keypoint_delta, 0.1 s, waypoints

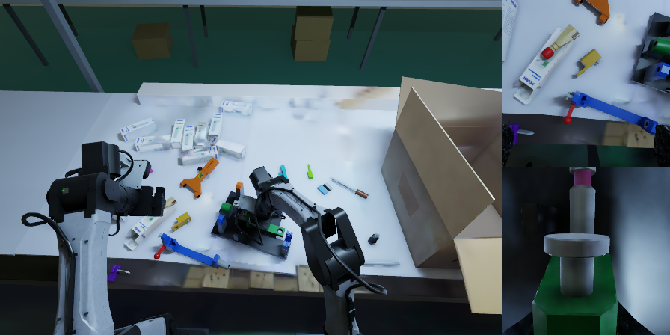R 15 826 410, -23 97 4, 32 3 95, 30. L -274 562 336, 2 89 46, 100 -1 -2, 94. Camera 872, -1 78 62, 100 1 0

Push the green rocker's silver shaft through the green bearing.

R496489508505501538485497482 L500500500
